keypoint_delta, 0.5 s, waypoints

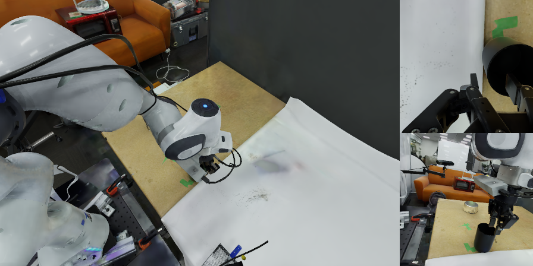R 13 705 337, 0 100 1, -69 -1 73, 40. Camera 848, 0 82 58, 100 0 0

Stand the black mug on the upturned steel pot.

R497546499502500501502500501
